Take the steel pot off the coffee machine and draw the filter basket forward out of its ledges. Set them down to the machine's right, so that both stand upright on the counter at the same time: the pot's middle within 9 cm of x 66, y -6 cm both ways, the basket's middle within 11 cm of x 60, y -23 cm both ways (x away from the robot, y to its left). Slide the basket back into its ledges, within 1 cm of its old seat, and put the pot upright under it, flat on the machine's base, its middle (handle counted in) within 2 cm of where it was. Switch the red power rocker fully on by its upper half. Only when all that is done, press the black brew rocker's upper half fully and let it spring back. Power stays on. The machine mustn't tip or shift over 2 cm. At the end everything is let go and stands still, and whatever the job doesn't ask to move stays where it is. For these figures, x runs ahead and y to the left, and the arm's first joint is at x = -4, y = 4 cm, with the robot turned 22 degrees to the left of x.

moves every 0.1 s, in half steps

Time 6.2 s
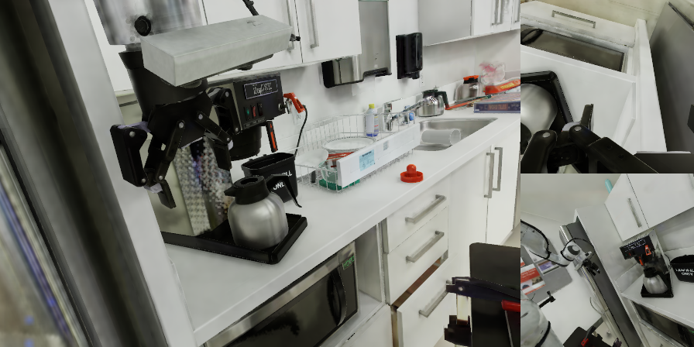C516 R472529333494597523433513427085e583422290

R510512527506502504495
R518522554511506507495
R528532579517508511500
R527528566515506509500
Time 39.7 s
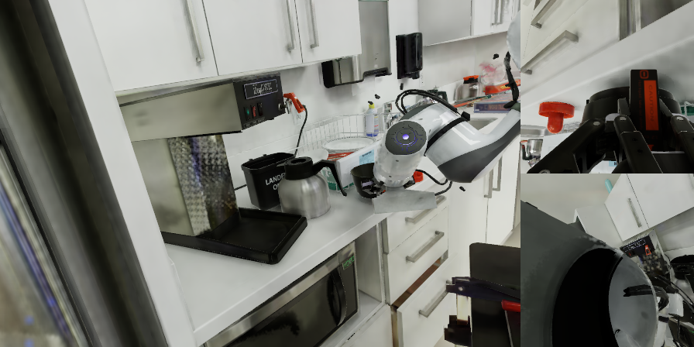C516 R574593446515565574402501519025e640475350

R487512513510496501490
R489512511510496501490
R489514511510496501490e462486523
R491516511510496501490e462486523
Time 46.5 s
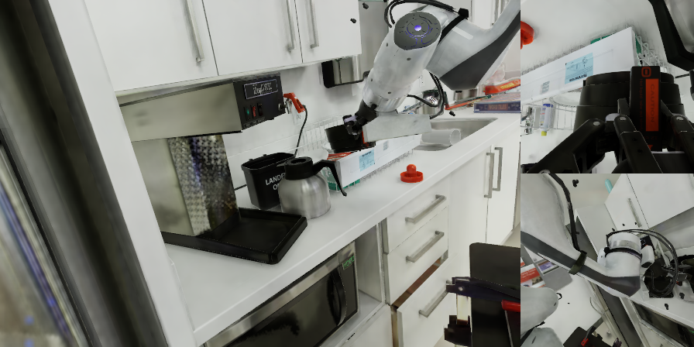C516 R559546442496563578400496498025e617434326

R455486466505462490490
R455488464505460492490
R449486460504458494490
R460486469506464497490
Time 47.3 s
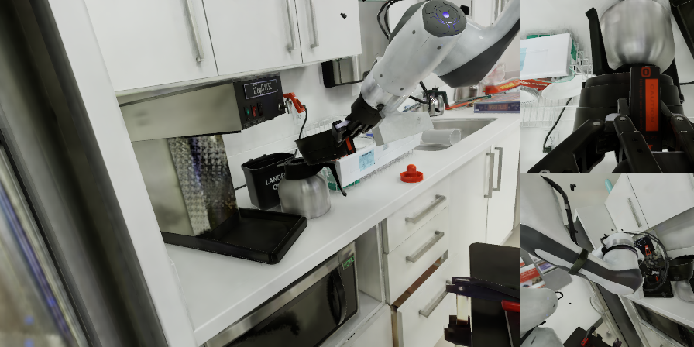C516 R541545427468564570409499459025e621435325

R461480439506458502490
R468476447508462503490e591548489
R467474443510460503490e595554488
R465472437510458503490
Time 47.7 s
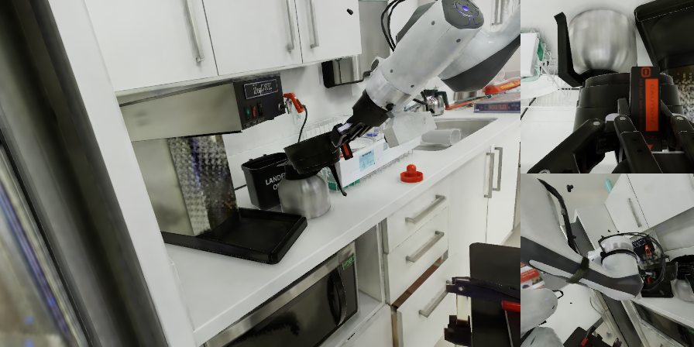C516 R536545419457565563417499444025e627438325

R469470443510464505490
R465466441510462505490e575550488
R459462438512458503490e565544491
R468464453510468505490
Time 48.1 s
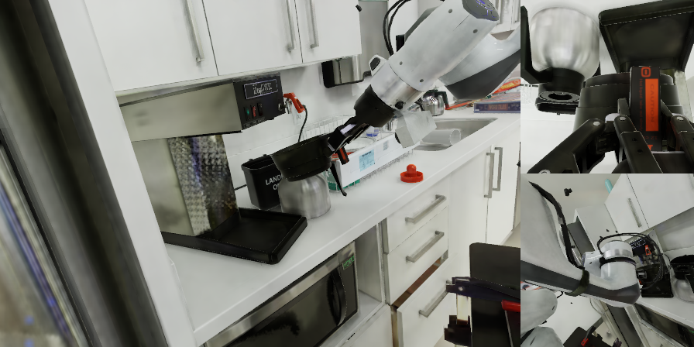C516 R528544407444565551432498427025e634443325

R464452473510476505490
R461440491510484505490
R455436508510488503490
R452436524510494503490
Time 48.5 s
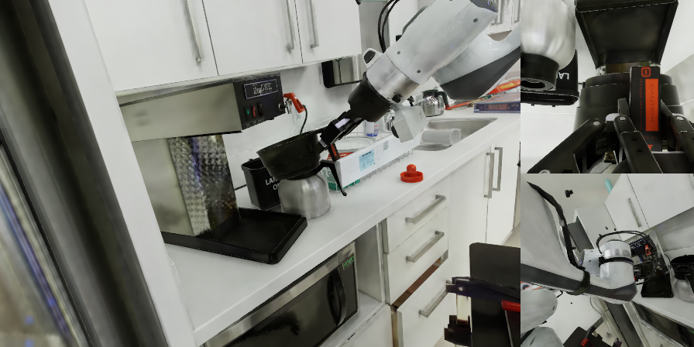C516 R523540403438563547438497422025e636444326

R461450531510496501490e483492511
R471464532508498499490
R482476529508498497490
R490484529508500497490
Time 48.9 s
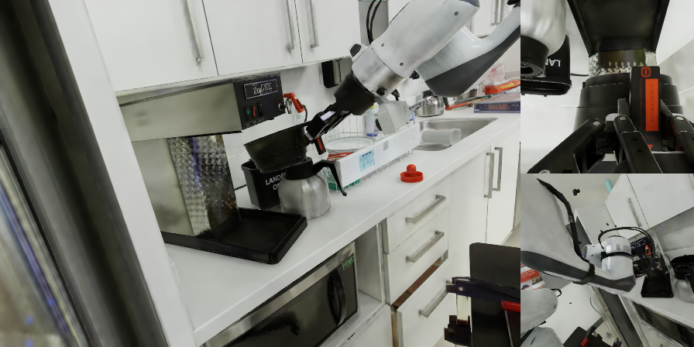C516 R516535405436561546439496421025e633444328

R494488530508500497490
R498488530508502497490
R502488528508502497490
R506488525508502497490
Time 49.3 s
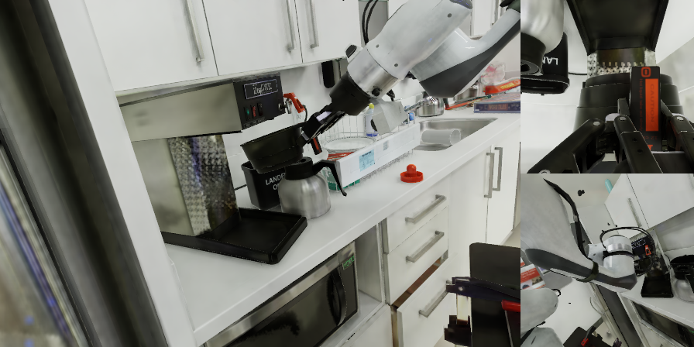C516 R514535406435561546440496420025e632444330

R508488525508502497490
R508488523508502497490
R508488523508502497490
R507490519506502497490
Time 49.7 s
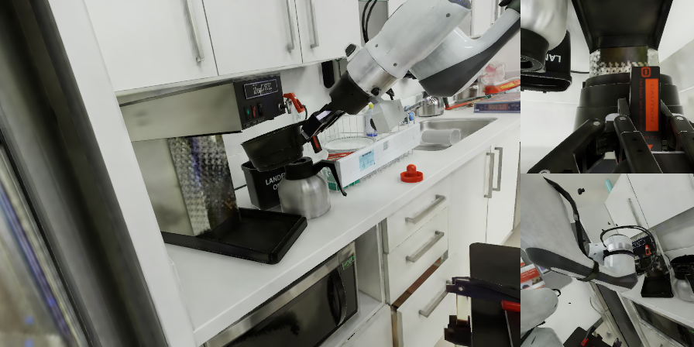C516 R515534408436561547440498420025e632444330

R505492512504502498490
R503496506e506502495
R504498502
hold
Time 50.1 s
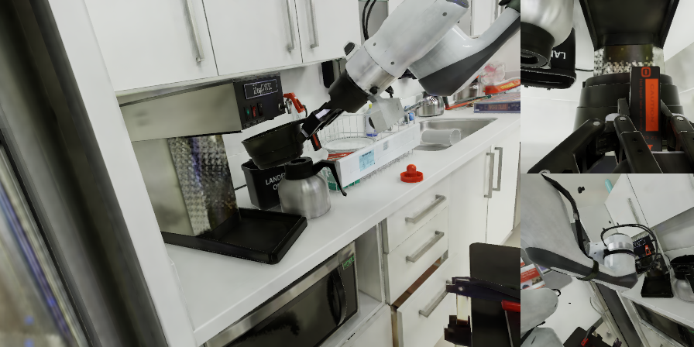C516 R515534409436560548439500420025e632444330

R502500496
R502500496
R500500494
R500500494
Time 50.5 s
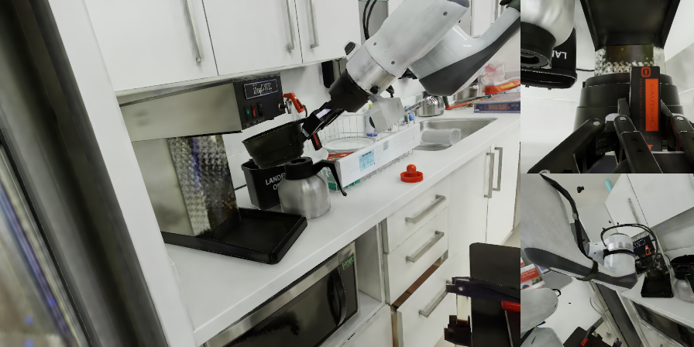C516 R515533409437560548439500421025e632444330

R500500496
hold
hold
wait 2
R492498495504512502490
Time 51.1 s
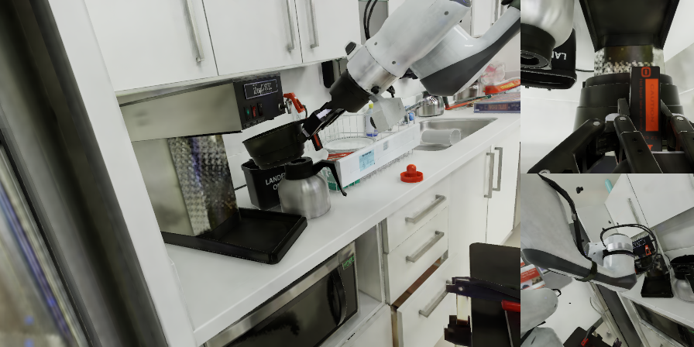C516 R516534409437560549439500421025e633444329

R487498491506522504490
R481496482505530508490
R478494478505532512490
R478492478505534514490
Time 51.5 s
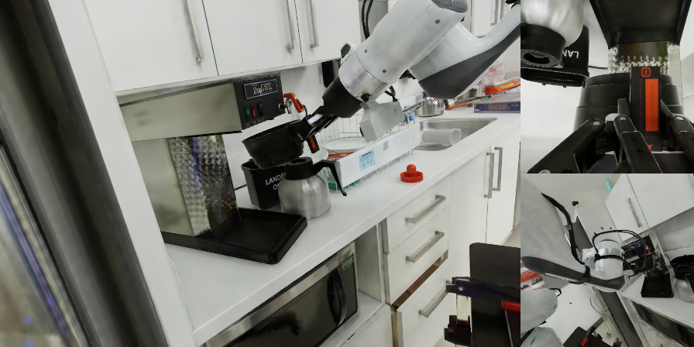C516 R513534408445558560428504430025e636446328

R479490482507532517490
R483490489505524516490e531534511
R483488491509522517490e529536516
R480484494512522519490
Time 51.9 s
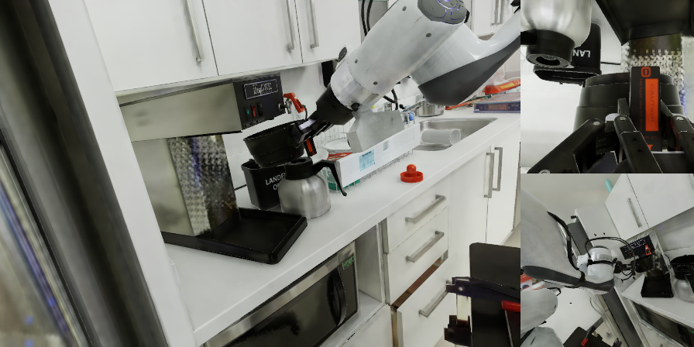C516 R513534406452554569419504441025e638448329

R478484496511516517490
R470480494514514519490
R468478495516516519490
R470480498514512519490
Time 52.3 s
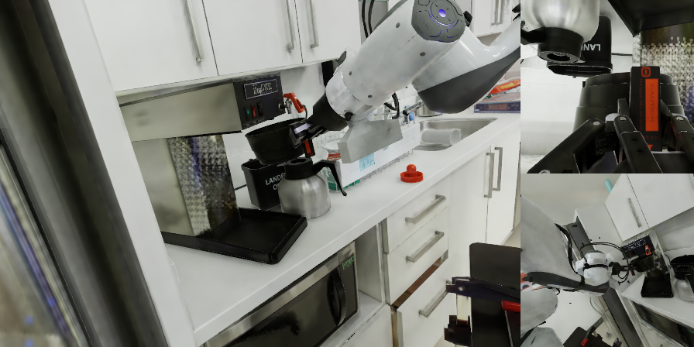C516 R512534405457550575414504448025e640451330

R470482498511506517490
R476482500507502515490
R480482504505500512490
R482482505505500510490
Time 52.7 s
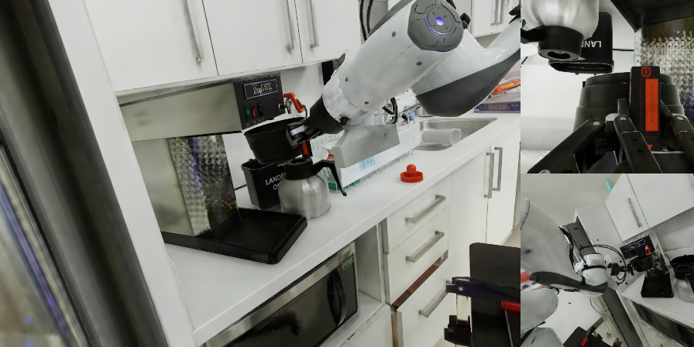C516 R511534404458547578413503451025e639451332

R482482503505498510490
R482484503505498508490
R486490501503498506490
R490494503
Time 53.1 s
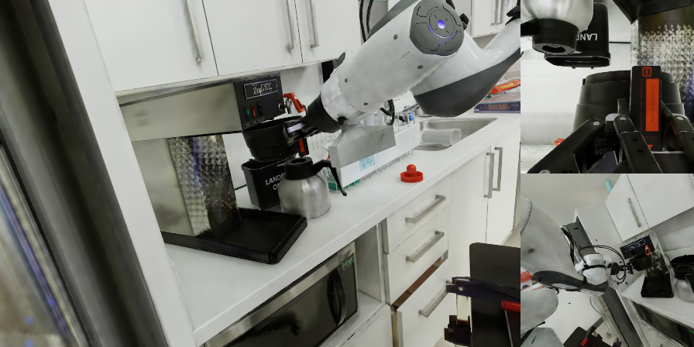C516 R509532404456544578413500451025e639452333

R494498503
R498500504
R502502504
R504502504
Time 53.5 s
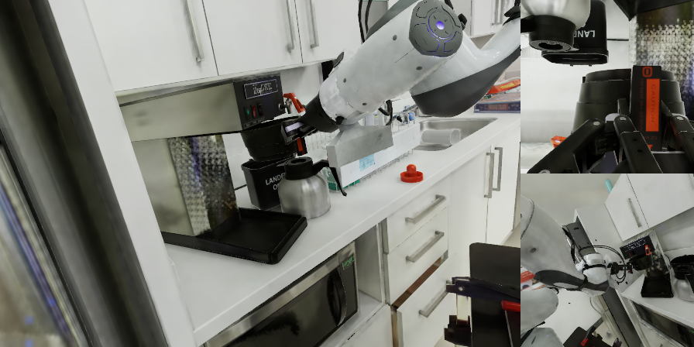C516 R508531405455543579413500451025e639452333

R504504502
R502504502
hold
hold
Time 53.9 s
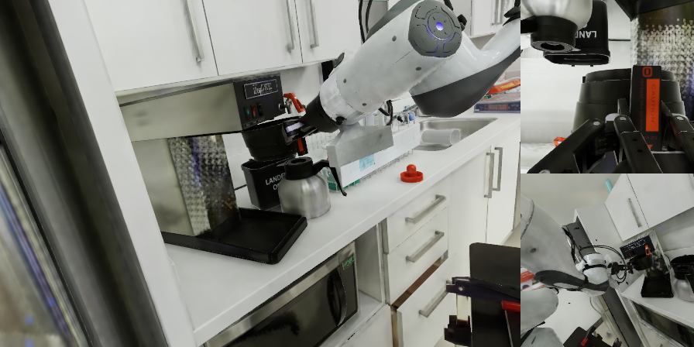C516 R509532405456543579413500451025e639452333

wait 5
R498498500506502502490
R494494502511504507490
R490494503517506509490
R488492501519508512490
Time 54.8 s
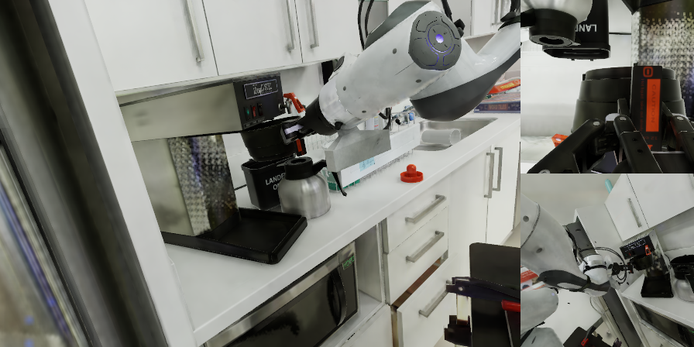C516 R508531406456538581412501452025e638452335

R482492503517506511490
R475492506511506509490e462482519
R473492512507504507490e455476516
R470492518507504507490
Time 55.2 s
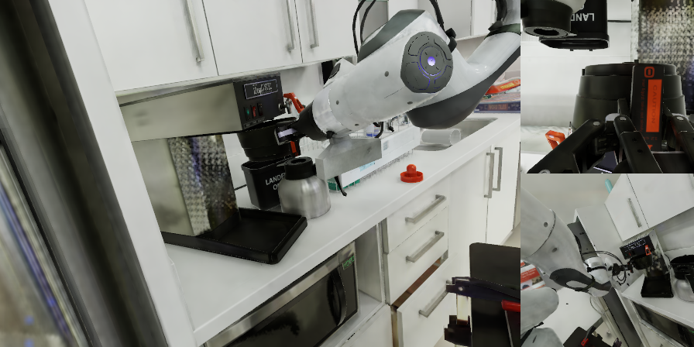C516 R504531407456532584412500453025e635453339

R470496522504496502490
R472498522502490500490
R476500520500488498490e468472497
R487502515498490498490e473470492
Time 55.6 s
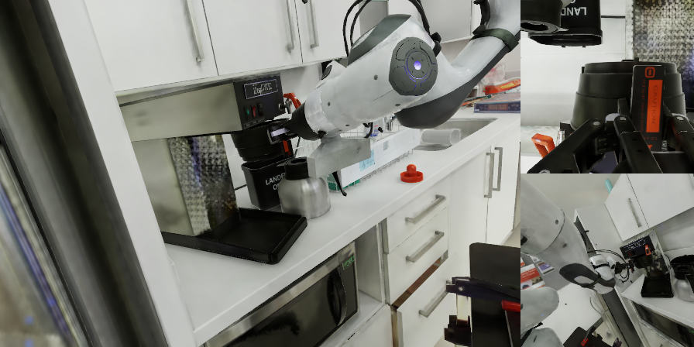C516 R501530410453532582413499450025e632453341

R489504513498490496490
R489504511497488494490
R489506513497486494490
R487506515497486494490
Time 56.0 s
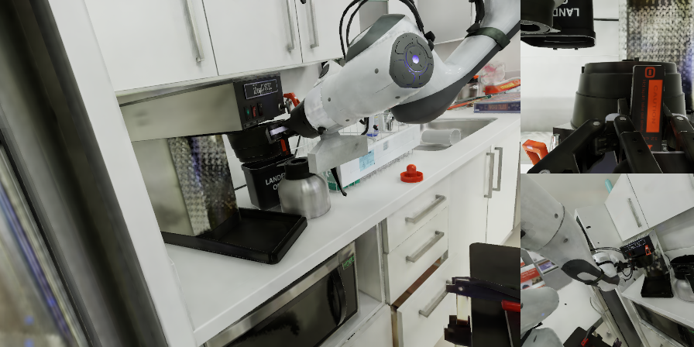C516 R499531412448534579416498446025e631452341

R489506513497488494490
R493504507498492494490e490494501
R496502504500494494490e492492499
R498502500500496494490
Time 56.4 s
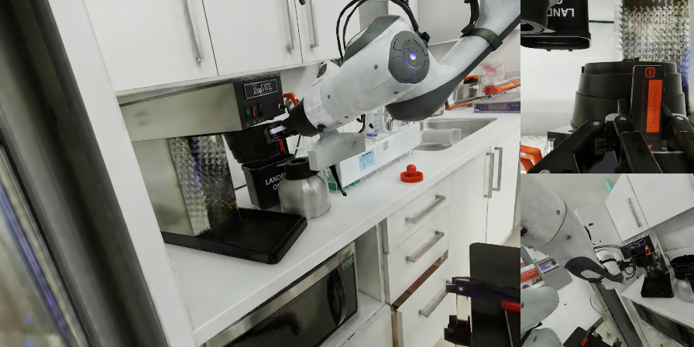C516 R498531413446535577418498443025e631453342

hold
hold
R500504498
R500504498
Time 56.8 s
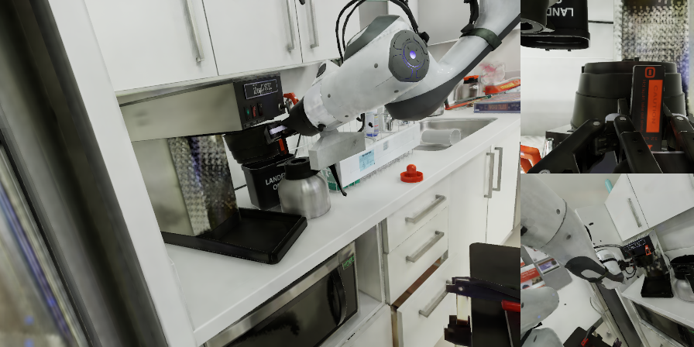C516 R498531413446536576418499442025e631452342

R500504496
R500502498
hold
hold
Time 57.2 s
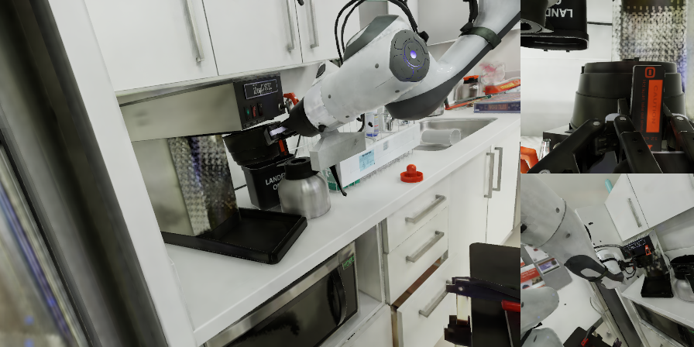C516 R498531413445536576419501441025e630452342

hold
hold
hold
hold
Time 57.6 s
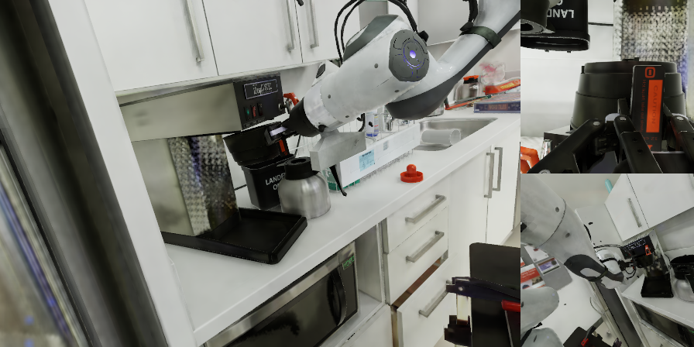C516 R498532413446537576419501442025e630451342

hold
hold
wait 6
R515500485500512502490
R527500470500524502490
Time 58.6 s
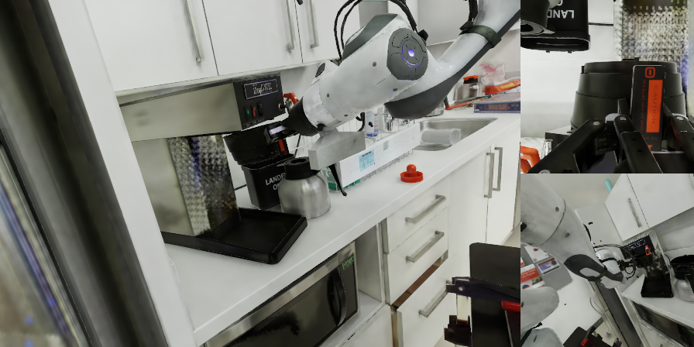C516 R498531413446537576418499442025e630451341

R538502455502532500490
R545506445502534498490
R542508455502528498490
R539506461502524498490
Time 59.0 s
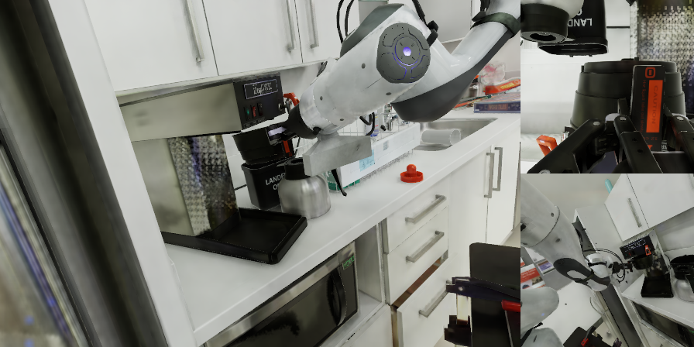C516 R502531407459537584410498457025e628448339

R535504469504520498490
R532500473504518498490e486474479
R530500478504516498490e486476481
R525498484504514498490
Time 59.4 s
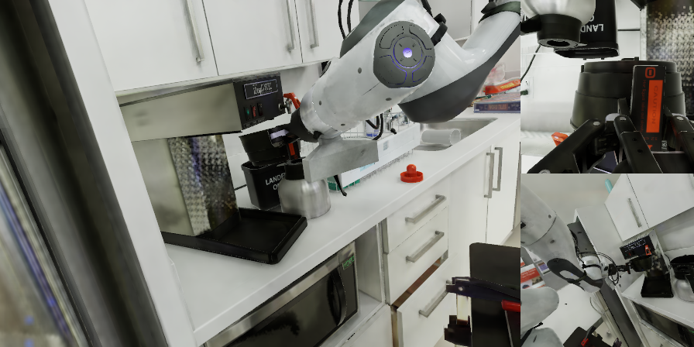C516 R505532403466537587407499464025e626445337

R523496488508514501490
R521494490512516501490
R515492491520516504490
R507490491526514506490
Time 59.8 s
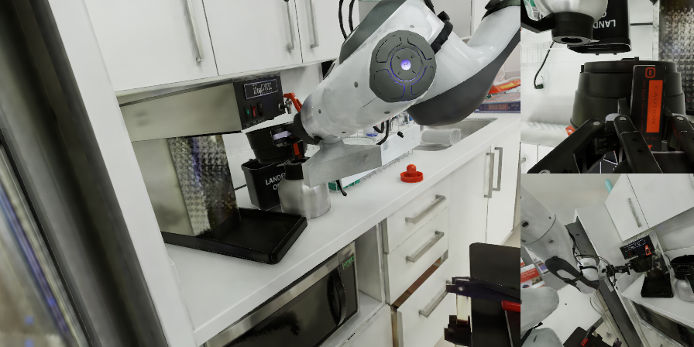C516 R507531402473532591404499471025e623443336

R499490492528512506490
R497490494530510506490e408460500
R498492498524506504490e426468496
R500492502518504503490
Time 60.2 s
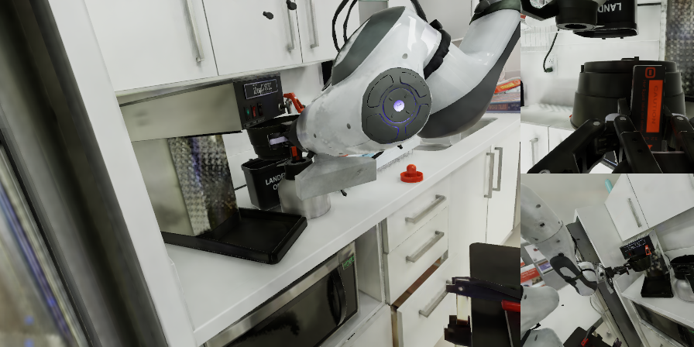C516 R507530400477522595403499476025e614439337

R504494504512502501490
R505498506508502501490
R505498506
R506498504
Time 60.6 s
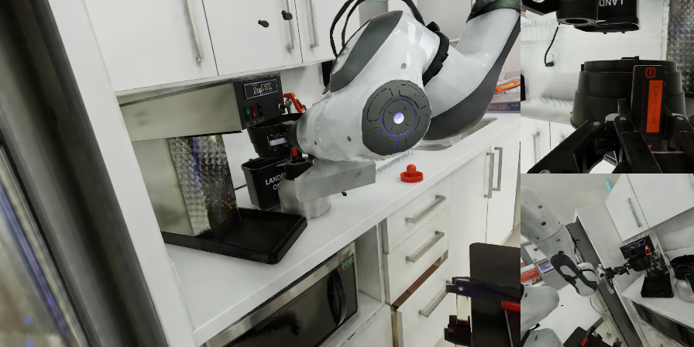C516 R507530401477519595403499477025e610437336

R502498502
hold
hold
hold
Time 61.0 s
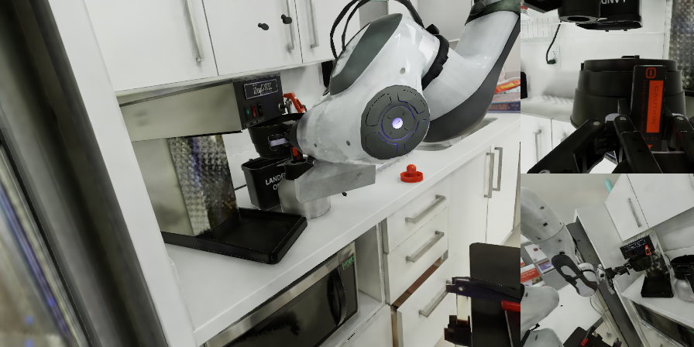C516 R507530401478518596403500478025e610437337

hold
hold
hold
hold
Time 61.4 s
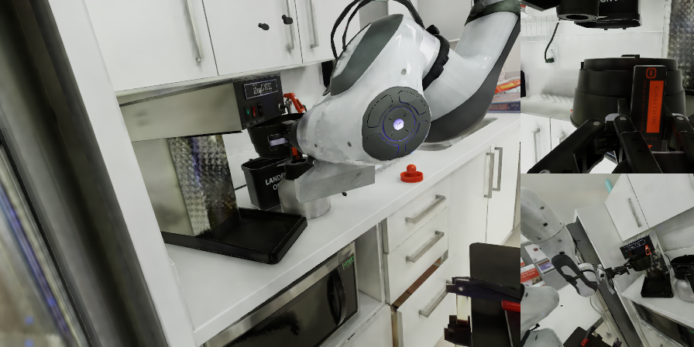C516 R507530401477518596403500477025e610437337

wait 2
R485500509
R470500518
R458498525502500500490
R449496532
R449496534
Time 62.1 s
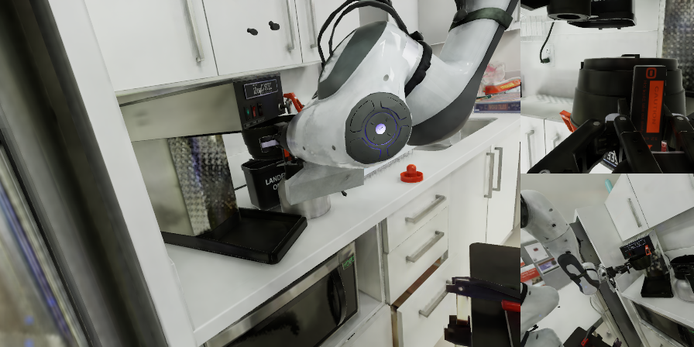C516 R503530402477517596403499476025e606438339

R453496534e443492505
R459496533e450490500
R463498531500500498490
R471500530492490495490
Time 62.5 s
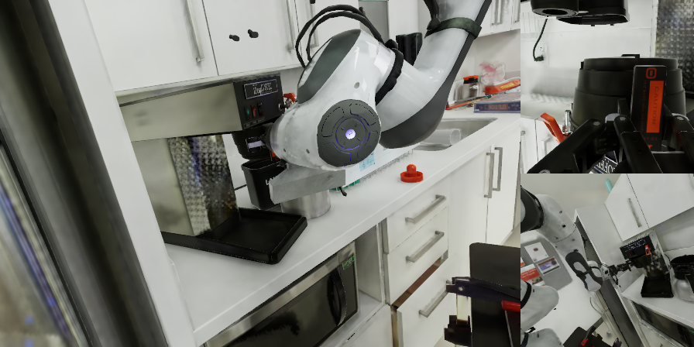C516 R496530407476516596403499476025e601439342

R479506530487482493490
R487508531481474490490
R495508532479470488490
R500510528479466486490e555492470
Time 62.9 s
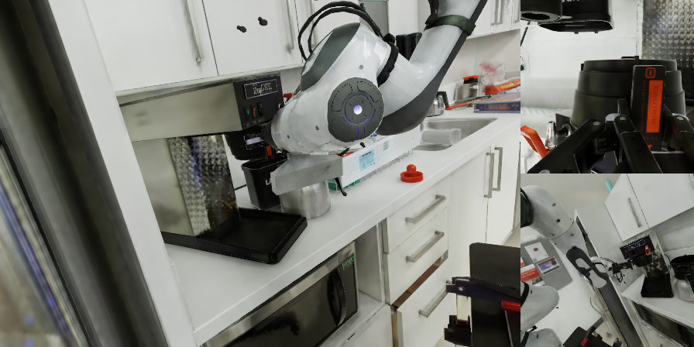C516 R493530410467522592406498467025e604439341

R500510526481462486490e552498478
R502510528483460487490
R502508530485460487490
R502510530485460487490
